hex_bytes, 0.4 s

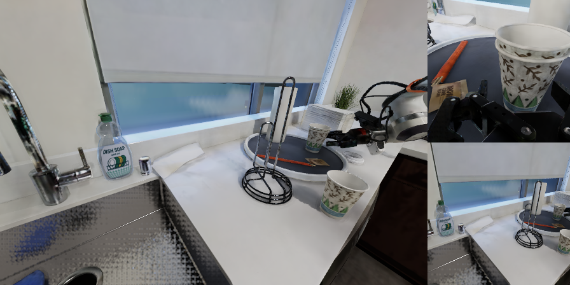R 530 271 679, -93 29 24, 25 0 97, 84. Camera 352, 2 41 91, 100 -5 0

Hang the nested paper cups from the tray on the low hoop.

7FC8038BF8077F47FB000
